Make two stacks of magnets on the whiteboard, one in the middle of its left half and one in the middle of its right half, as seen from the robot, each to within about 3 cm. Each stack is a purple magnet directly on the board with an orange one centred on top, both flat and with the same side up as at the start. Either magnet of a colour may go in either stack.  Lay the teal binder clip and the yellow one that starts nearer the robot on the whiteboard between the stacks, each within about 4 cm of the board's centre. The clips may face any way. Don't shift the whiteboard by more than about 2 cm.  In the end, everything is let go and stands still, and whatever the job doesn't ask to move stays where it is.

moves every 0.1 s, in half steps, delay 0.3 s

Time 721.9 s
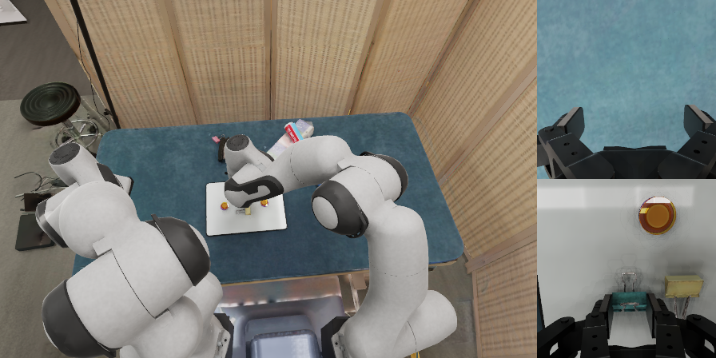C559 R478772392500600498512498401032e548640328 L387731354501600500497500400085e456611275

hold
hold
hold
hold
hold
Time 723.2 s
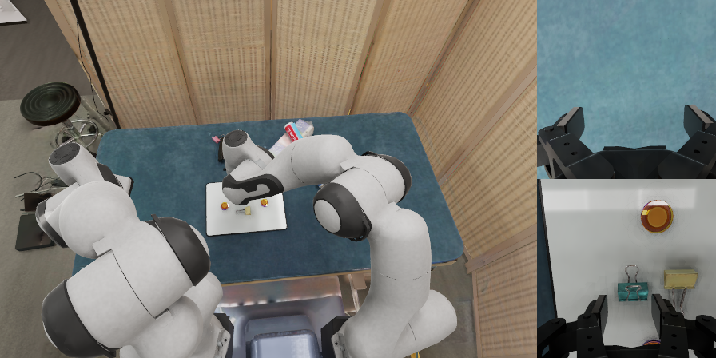C559 R478765393501600500511499401039e549637325 L387731354501600500497500400085e456611275

R511444482498500501523
R513442481498500501517
R516444476498500501532
R518446472500498500523
R520454467500498500518
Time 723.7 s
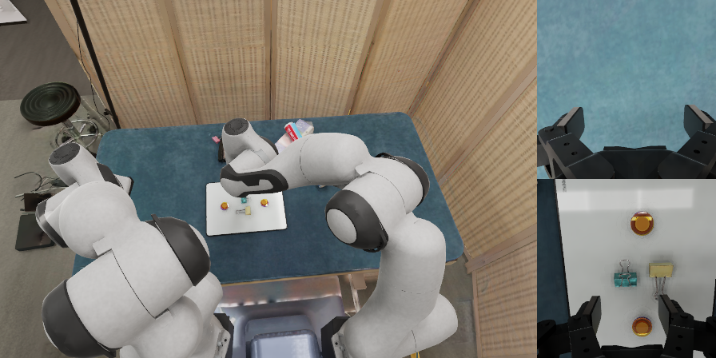C559 R480750391500600500511500401055e553629317 L387731354501600500497500400085e456611275

R521460466498500501509
R521470472
R517478477
R507492486
R502498493
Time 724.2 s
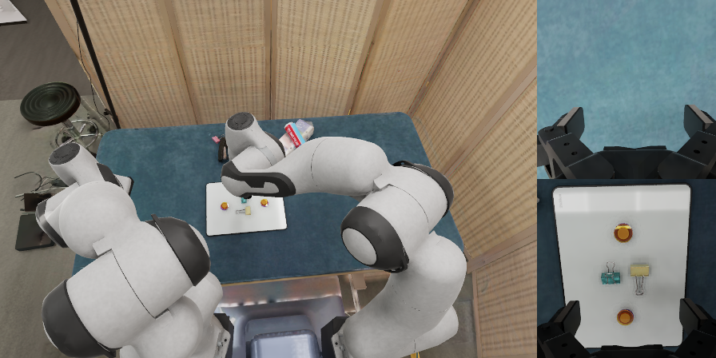C559 R484737384500600500511500401085e557622307 L387731354501600500497500400085e456611275

hold
hold
hold
hold
hold
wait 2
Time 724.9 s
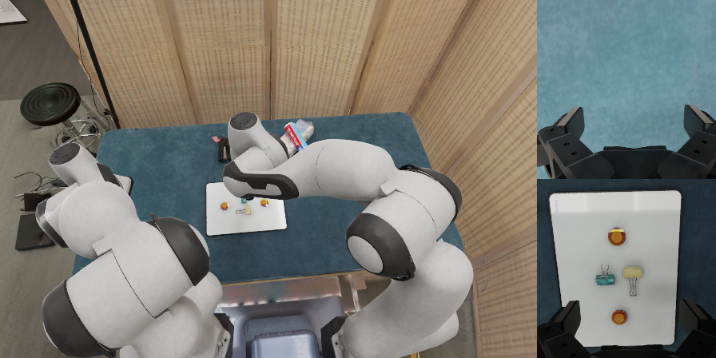C559 R486735382500600500511500401085e558620303 L387731354501600500497500400085e456611275

hold
hold
hold
hold
hold
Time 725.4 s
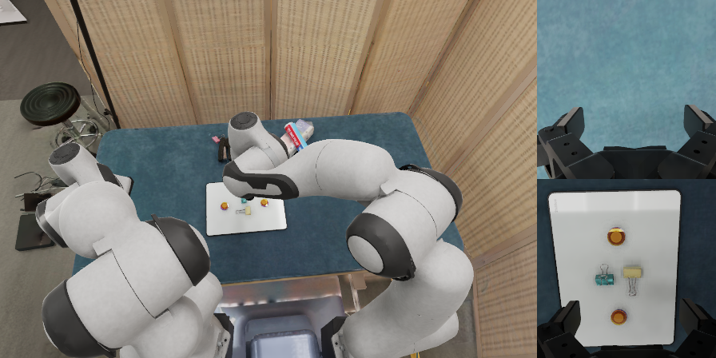C559 R486735382500600499511499401085e558620303 L387731354501600500497500400085e456611275

hold
hold
hold
hold
hold
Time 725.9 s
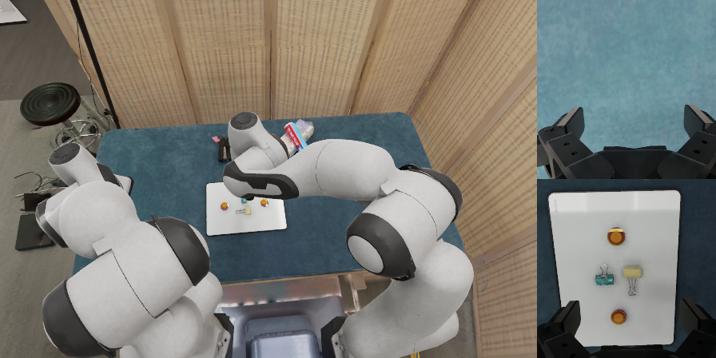C559 R486735382500600499511499401085e558620303 L387731354501600500497500400085e456611275

done
